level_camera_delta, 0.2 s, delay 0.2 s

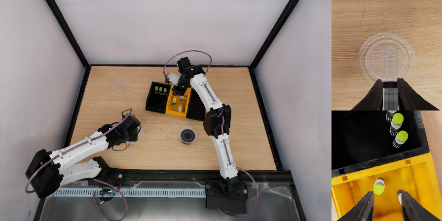R 60 849 603, -33 92 21, 44 -4 90, 30. L -175 881 365, 9 88 47, 100 -6 -7, 15. Camera 968, 0 87 49, 100 0 0

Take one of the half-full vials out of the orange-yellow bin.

R498503490496499498499 L501512515519504504485
